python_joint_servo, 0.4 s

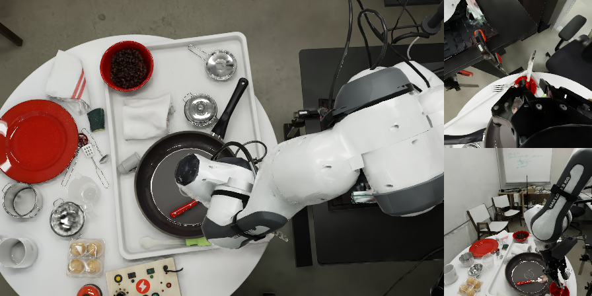R joints 37 26 -24 -137 40 128 12, 352 141 175, -45 25 -86, 52 85 -2, 44. Camera 444 244 1497, -2 -22 -98, -100 8 0
arm.servo_j([0.651, 0.454, -0.413, -2.384, 0.695, 2.242, 0.211])
arm.gripper.move(0.044)

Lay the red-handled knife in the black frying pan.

arm.servo_j([0.672, 0.375, -0.398, -2.502, 0.807, 2.359, 0.246])
